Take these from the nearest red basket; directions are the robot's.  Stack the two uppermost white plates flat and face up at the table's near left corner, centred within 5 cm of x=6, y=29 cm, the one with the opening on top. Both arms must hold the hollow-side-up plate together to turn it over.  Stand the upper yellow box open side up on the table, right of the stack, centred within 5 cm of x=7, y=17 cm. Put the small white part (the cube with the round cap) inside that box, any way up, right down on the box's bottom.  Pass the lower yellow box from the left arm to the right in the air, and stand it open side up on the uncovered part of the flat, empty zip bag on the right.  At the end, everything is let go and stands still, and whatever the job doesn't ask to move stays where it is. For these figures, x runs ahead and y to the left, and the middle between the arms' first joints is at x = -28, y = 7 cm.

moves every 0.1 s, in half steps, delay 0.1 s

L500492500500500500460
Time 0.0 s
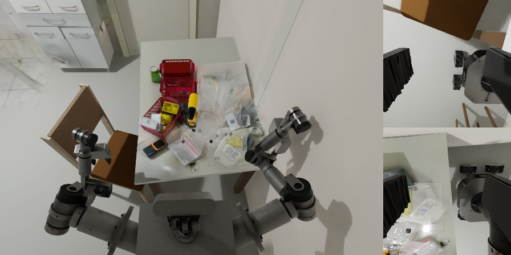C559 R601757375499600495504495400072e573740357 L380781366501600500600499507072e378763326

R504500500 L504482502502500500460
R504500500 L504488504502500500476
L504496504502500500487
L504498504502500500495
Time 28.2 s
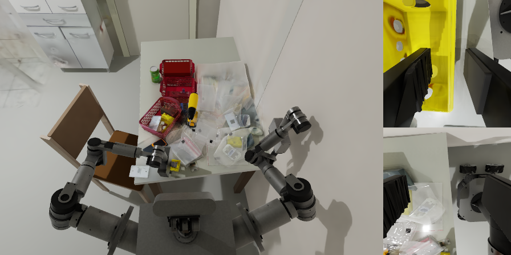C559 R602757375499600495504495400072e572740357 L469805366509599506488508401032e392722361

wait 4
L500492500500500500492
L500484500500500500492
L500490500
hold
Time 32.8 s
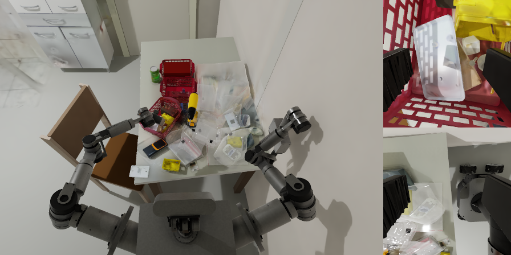C559 R602757375499600495504495400072e572740357 L446794441508592539592508462072e389718362

L492506494490494496500
L492506494492494496500
L492506496494496498500
L494504496494496498500
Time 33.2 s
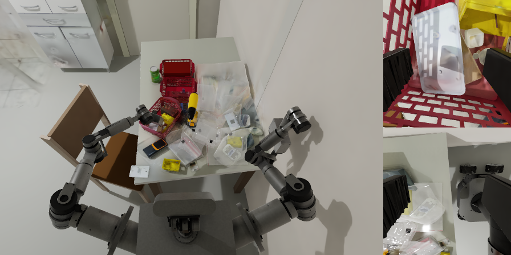C559 R602757375499600495504495400072e572740357 L443796440509594533594503466072e389718362

L494504496494496498500
L496504496494496496500
L496504496
L496504498496498498500
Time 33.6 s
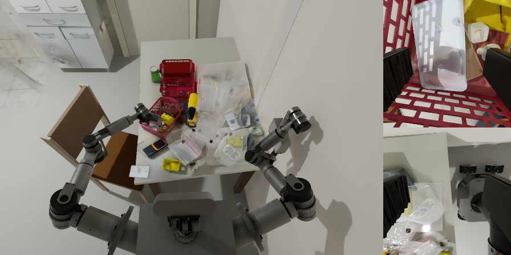C559 R602757375499600495504495400072e572740357 L442797439510595530595500468072e389718362

L496502498
L498502498496498500500
L496504498
L498502498498498498500
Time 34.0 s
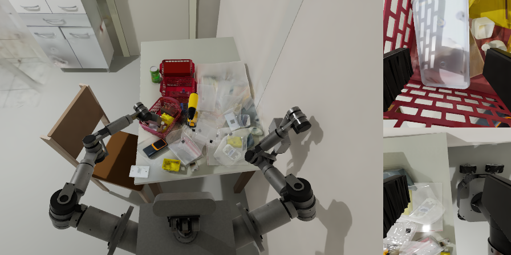C559 R602757375499600495504495400072e572740357 L441798439510596527595498470072e389718362

L498502496496498498500
L496502498496498498500
L496502498
L498502498498498498500
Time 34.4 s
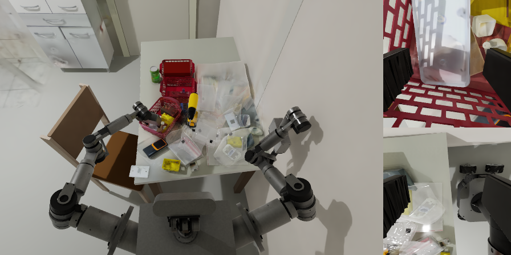C559 R602757375499600495504495400072e572740357 L441798438511596525595496471072e389718362

L498502498496498498500
L496502498496498500500
L496504498496498500500
L498502498498498498500
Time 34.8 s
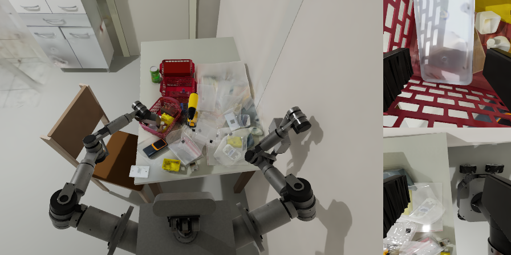C559 R602757375499600495504495400072e572740357 L440799437512597522596495473072e390718362

hold
hold
hold
hold
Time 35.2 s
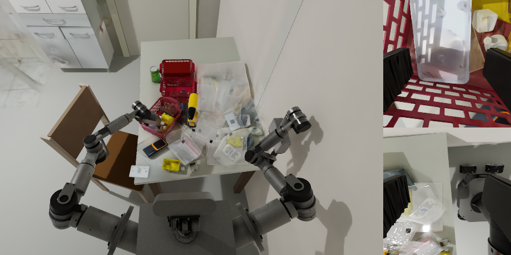C559 R602757375499600495504495400072e572740357 L441799437513597522596494472072e390718362

L500492500500500500460
L500484500500500500460
L500490500500500500481
L500498500500500500492
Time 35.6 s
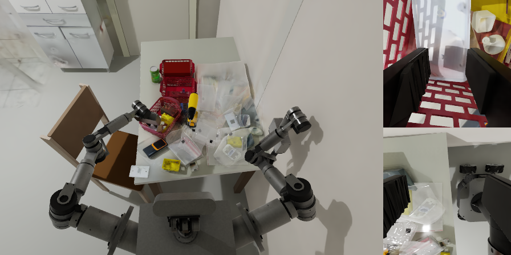C559 R602757375499600495504495400072e572740357 L440797437512597522596494473031e389718363

hold
hold
hold
L504500502502498502500e504502500
L512502505508494506500e510508498
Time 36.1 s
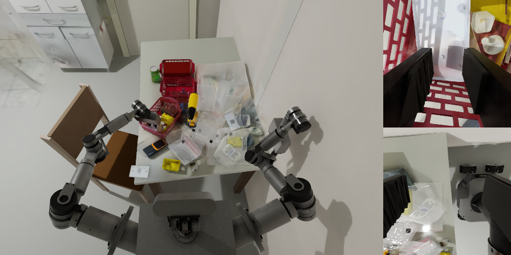C559 R602757375499600495504495400072e572740357 L440797437512597523596495474029e390718362

L526500507518490509500e512516495
L540496510524488509500e514522493
L548490510526490505500e518522493
L550484506524494499500e512518493
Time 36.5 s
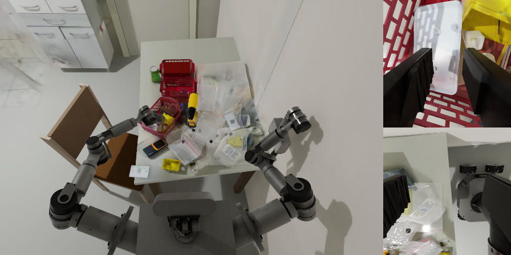C559 R602757375499600495504495400072e572740357 L447795440503592539599504483029e392721362

L534490502516496499500e506512496
L514498499e504504498
hold
hold
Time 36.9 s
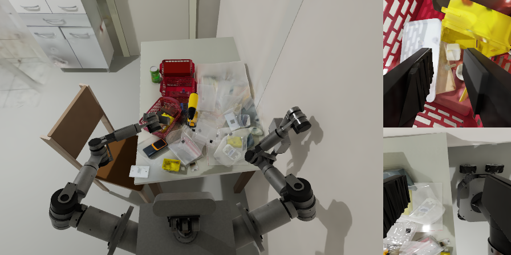C559 R602757375499600495504495400072e572740357 L452794441503589546599504485029e395723361

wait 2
L504510504e510502498
L509530514e526508495
L511532515e530510495
L506516504e516504497
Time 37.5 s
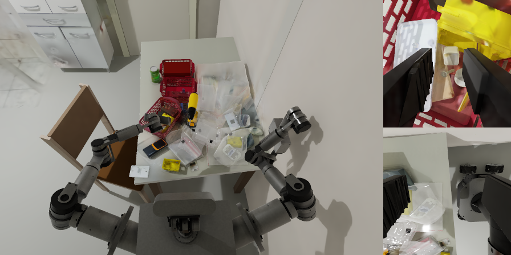C559 R602757375499600495504495400072e572740357 L453798443503589546599504485029e397724360

hold
hold
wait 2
L502502504e506500500
L506508510e518500499
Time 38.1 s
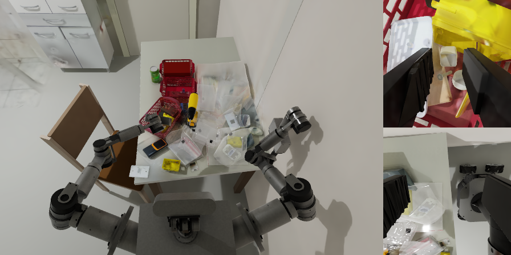C559 R602757375499600495504495400072e572740357 L453799443503589546599504485029e399724360

L506510510e518500499
L504504504e510500498
hold
hold
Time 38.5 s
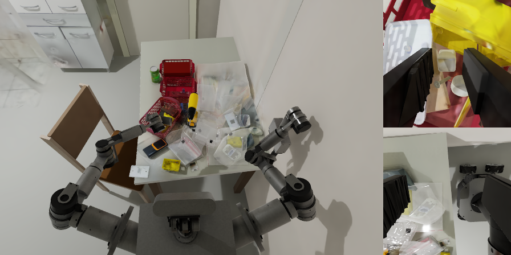C559 R602757375499600495504495400072e572740357 L454800444503589546599504485029e401724360

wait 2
L500504502e504500500
L502508506e512502499
L502508508e514502499
L502504504e508500498
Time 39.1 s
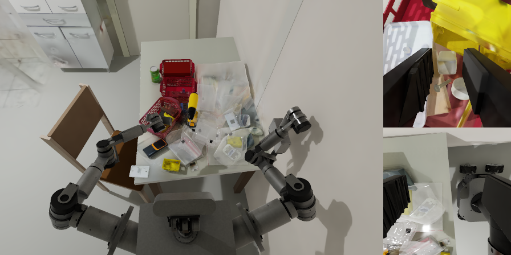C559 R602757375499600495504495400072e572740357 L454802445503589546599504485029e402725360

hold
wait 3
Le502500500
L500504502e504500500
L500504502e506500498
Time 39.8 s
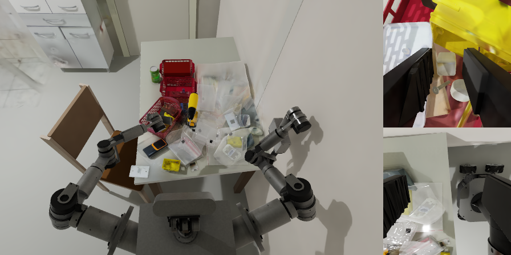C559 R602757375499600495504495400072e572740357 L455802446503589546599504485029e403725360

Le504500500
hold
hold
hold
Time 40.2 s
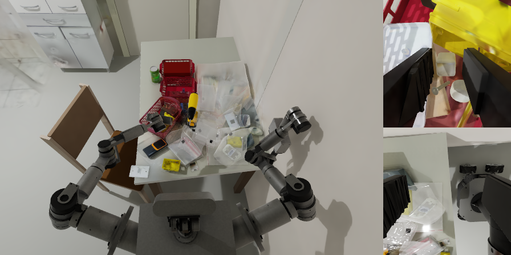C559 R602757375499600495504495400072e572740357 L455802446503589546599504485029e404725360

hold
L500500500500500500471
L500500500500500500471
L500500500500500500483
L502500500500500500483
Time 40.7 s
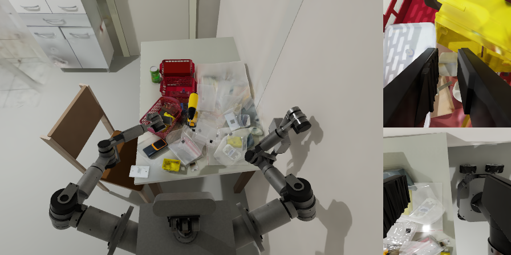C559 R602757375499600495504495400072e572740357 L454802446503589546599505485018e403725360

L500500500500500500483
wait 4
L494494502
L490486504
L494478498
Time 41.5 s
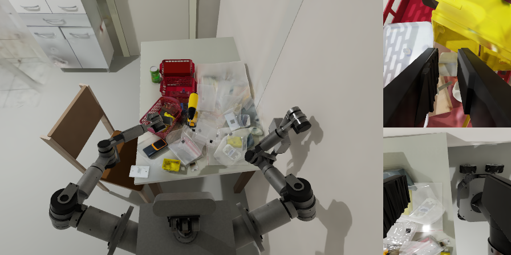C559 R602757375499600495504495400072e572740357 L455801445503589546599504484018e403724360

L498474494
L500472494
L500474494
L500476492
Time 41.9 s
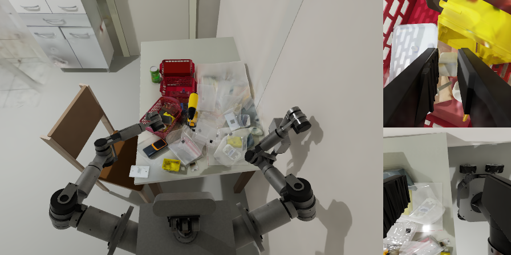C559 R602757375499600495504495400072e572740357 L454796444503589545599504484018e399723361

L498476490
L498474490
L501474488
L501474488
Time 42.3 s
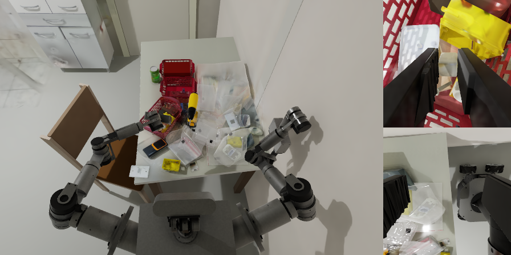C559 R602757375499600495504495400072e572740357 L454791441503589545599504484018e396721362

L498474490
L498478492
L500488496
L500496500
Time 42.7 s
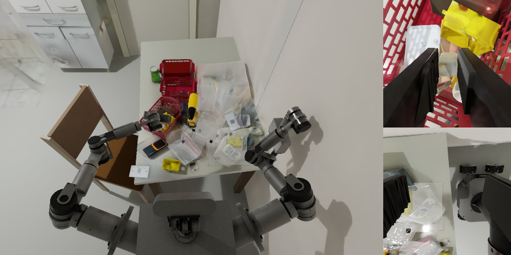C559 R602757375499600495504495400072e572740357 L454787439503589545599504484018e394720362

hold
hold
L508468498498508504490e506480506
L527402489494526510490e513440519
L541352478491540512490e517412523
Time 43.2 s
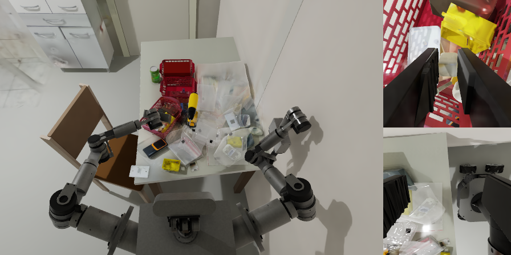C559 R602757375499600495504495400072e572740357 L456778437504591542596508475018e395715363

L535376478496534508490e513426515
L518446491500514502490e504468506
L502490498
hold
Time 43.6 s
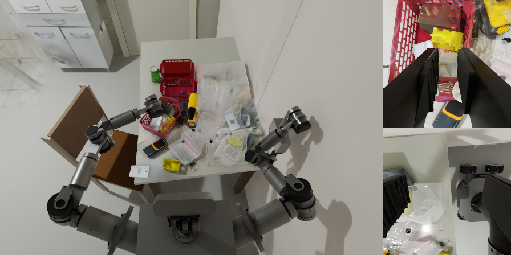C559 R602757375499600495504495400072e572740357 L461762434507592540591510460018e397704366

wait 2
L504502496500504502490e502500500
L513510483498514506490e504500500
L524520463496528510490e504502500
L532528445493540514490e506504498
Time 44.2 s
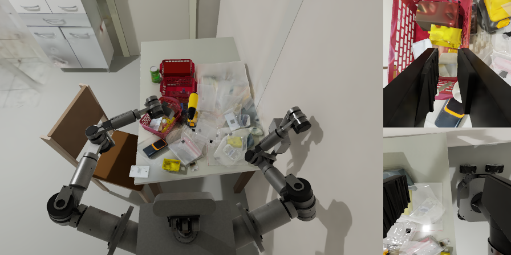C559 R602757375499600495504495400072e572740357 L463764431507592537586513451018e397704366

L539534432491552516490e510502498
L540540418489560518490e510502498
L536544408487564519490e512504499
L533548397487568519490e514504499
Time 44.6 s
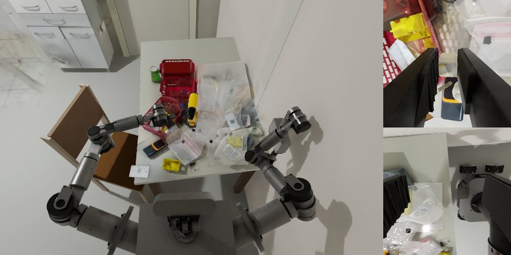C559 R602757375499600495504495400072e572740357 L472772413509596526553517417018e399705366

L525548393487570519490e512504499
L517546393485570517490e514504499
L511544394485566515490e512504499
L500540402485560515490e512504499
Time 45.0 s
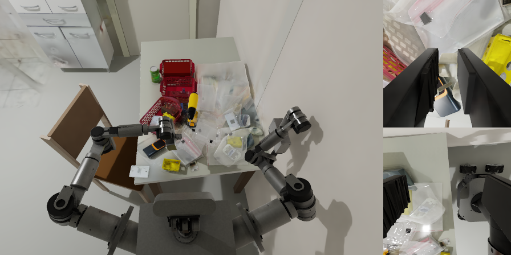C559 R602757375499600495504495400072e572740357 L476781392507599513506512401018e402706365

L496534414485554511490e510504498
L495526428488544507490e508504498
L492518446492532508490e506502498
L495510470496518504490e504500500
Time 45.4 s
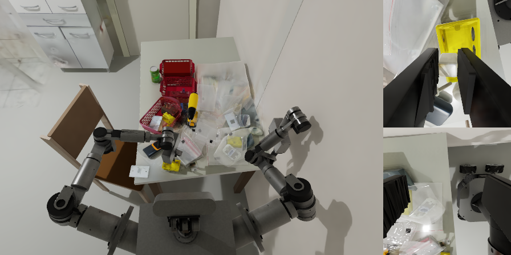C559 R602757375499600495504495400072e572740357 L475788374501600501468502405018e404706365

L498504490498506500490e500500500
hold
hold
hold
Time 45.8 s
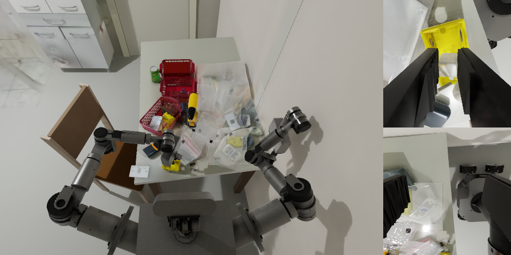C559 R602757375499600495504495400072e572740357 L475789371500600500463500407018e404707365

hold
L500514500e504506498
L502538502e506520494
L502544500e508524494
L500522498e504512496
L498504498
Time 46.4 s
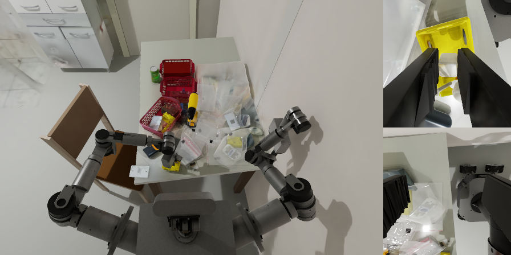C559 R602757375499600495504495400072e572740357 L475795371500600500463500407018e405710364

hold
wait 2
L502522502e506510496
L502560500e510532490
L500566496e511536488
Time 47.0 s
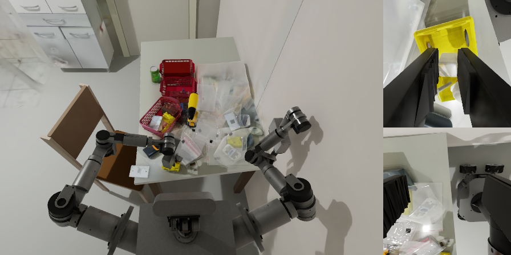C559 R602757375499600495504495400072e572740357 L475799372501600500463500407018e405711364

L498534496e506518494
L498508498
hold
hold
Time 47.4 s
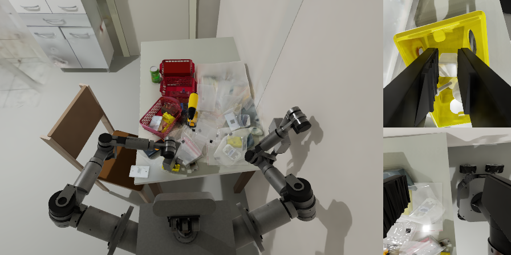C559 R602757375499600495504495400072e572740357 L475805371500600500463500407018e406715363

hold
L500500500500500502514
L500500500500500502507
hold
hold
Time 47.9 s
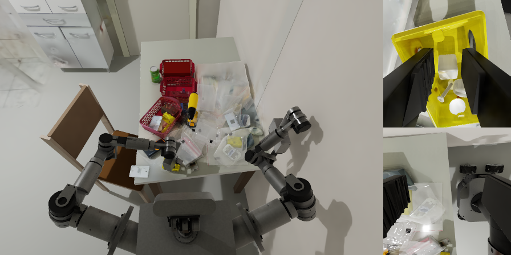C559 R602757375499600495504495400072e572740357 L475806371500600500463500407026e407715362

hold
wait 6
L500490506
L498478510
L500480510
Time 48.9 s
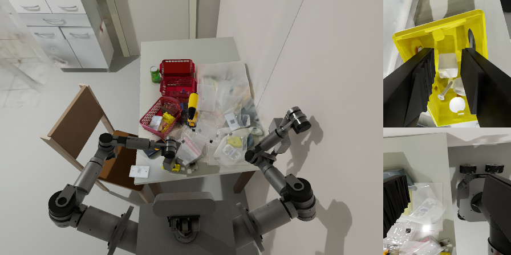C559 R602757375499600495504495400072e572740357 L475804372499600499463499407026e407714363

L500480506
L500474500
L502472500
L502472500
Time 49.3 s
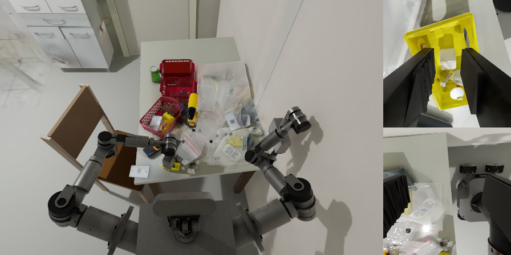C559 R602757375499600495504495400072e572740357 L475799372499600499462499407026e406711363

L500478500
L500478500
L500474500
L502472502
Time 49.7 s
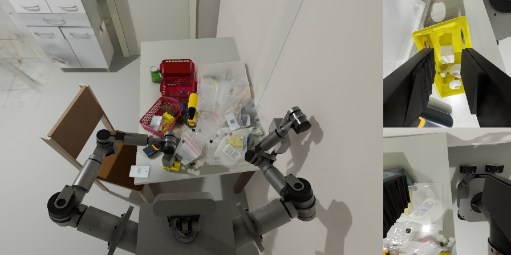C559 R602757375499600495504495400072e572740357 L475794372499600499462499407026e406709364

L502470502
L500476500
L502490500
hold
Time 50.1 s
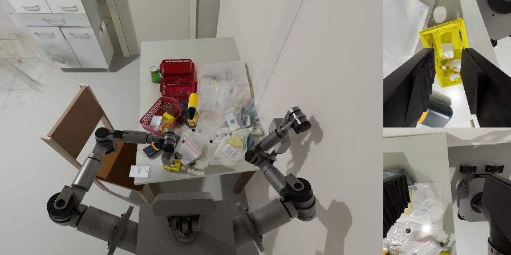C559 R602757375499600495504495400072e572740357 L475789372499600499462499407026e405707365

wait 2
L504498510502494496500e494504500
L510496536506480490500e486510499
L517492571513466485500e480518499
L515486603517452477500e472526499
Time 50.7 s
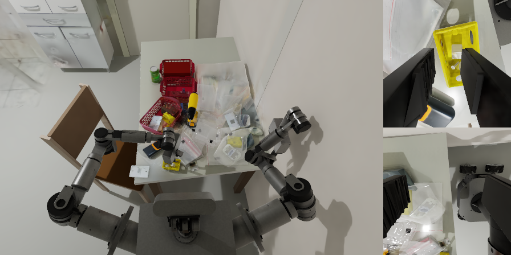C559 R602757375499600495504495400072e572740357 L478788381506600506476507403026e403709364

L506480624519440473500e464532496
L488476642519434471500e462536494
L469476647519432469500e458538492
L450478642517432471500e460536490
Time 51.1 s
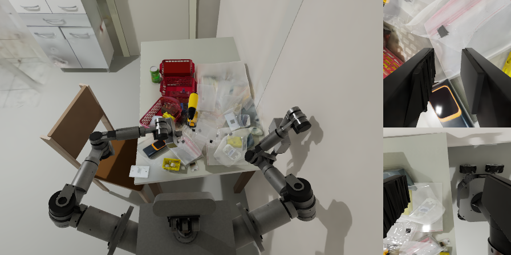C559 R602757375499600495504495400072e572740357 L476782411520594528529522407026e396715363

L436480627515440475500e464532490
L433486605513448479500e468528489
L443490578511460484500e476520491
L464496542506478492500e486512495
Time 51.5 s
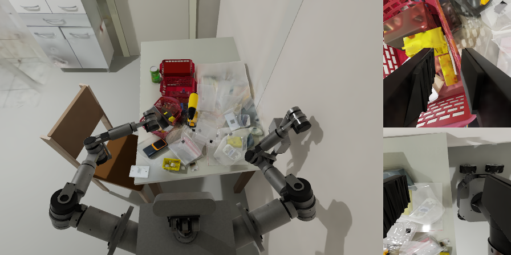C559 R602757375499600495504495400072e572740357 L463779435520586546567523429026e389721361

L485500513502494496500e494506498
L496500502
hold
hold
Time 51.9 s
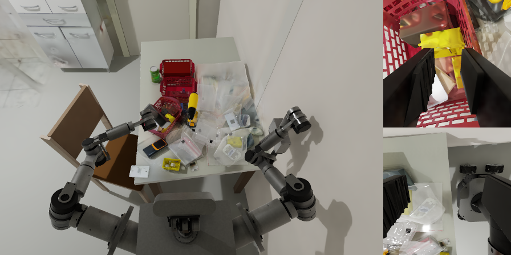C559 R602757375499600495504495400072e572740357 L461779437520586548569522431026e387723360

hold
L483528523502488496500e502516494
L445578558508468490500e495550478
L436590553508468490500e491556472
L465550518502488496500e495528486
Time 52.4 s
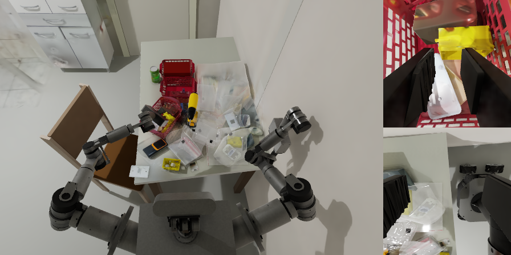C559 R602757375499600495504495400072e572740357 L451791447515582555581521446026e386728358

L494512502
L500500500
hold
hold
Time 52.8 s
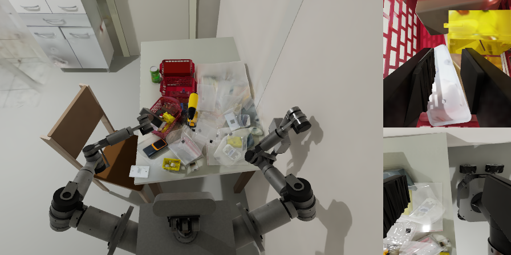C559 R602757375499600495504495400072e572740357 L450792447516582555582521446026e386731357

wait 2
L502508506502498500500e506502498
L503524516504498500500e516508497
L503526516504500502500e516510497
L502514506e508506498
hold
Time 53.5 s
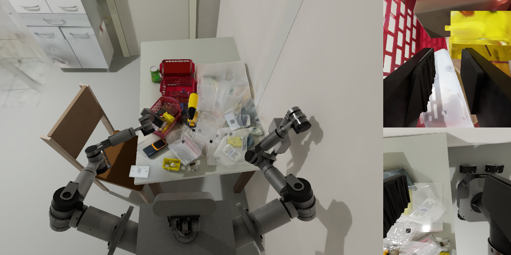C559 R602757375499600495504495400072e572740357 L451795450515581557582522447026e388732356

hold
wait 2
L504510506e510506496
L507530520502502500500e530516493
L507534520e532516491
